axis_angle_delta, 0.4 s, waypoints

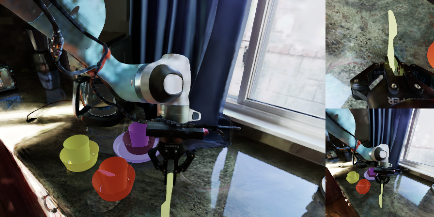R 524 -163 33, -31 -23 -92, -57 82 -1, 20. Camera 193 -407 481, 68 57 -47, 64 -76 1

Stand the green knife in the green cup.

position: 0.0 1.8 16.3; rotation: 0.30 -0.62 -0.72 29.1; gripper: 0.0
